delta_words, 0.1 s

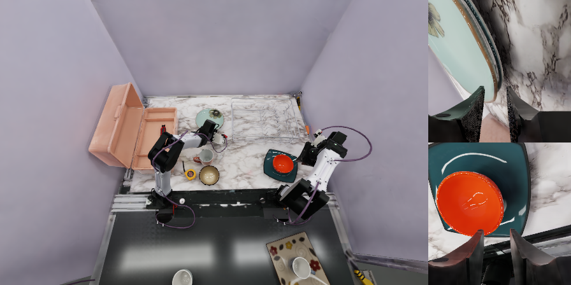R 444 804 345, -2 91 42, 91 20 -37, 28. L -61 911 600, 19 72 67, -21 69 -69, 26. Camera 950, 0 87 49, 100 0 0

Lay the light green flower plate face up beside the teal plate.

R right 0 open 1 L right 4 up 4 away 7 tipaway 1 tipright 1 close 1
